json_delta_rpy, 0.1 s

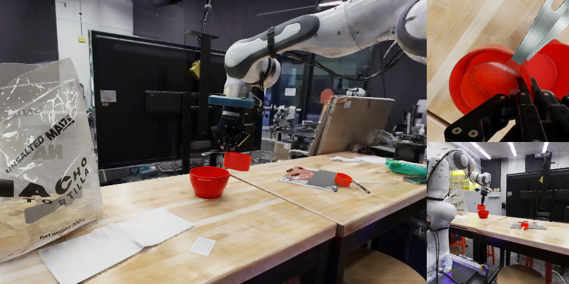R 591 98 154, -5 19 -98, 84 54 6, 8. Camera -7 616 330, 78 -60 -17, -60 -80 4

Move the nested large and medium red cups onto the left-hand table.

{"arm": {"position": {"x": -6.7, "y": -0.3, "z": -1.7}, "rotation": {"roll": -0.6, "pitch": -0.3, "yaw": 3.9}, "grip": 0.00}}
